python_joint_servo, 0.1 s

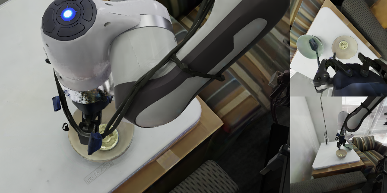R joints -4 34 21 -110 -18 141 19, 598 181 147, 0 0 -100, -14 99 0, 88. Camera 426 421 872, 12 -39 -91, -95 -30 0
arm.servo_j([-0.062, 0.592, 0.370, -1.923, -0.307, 2.462, 0.332])
arm.gripper.move(0.088)

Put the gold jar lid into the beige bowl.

finish()
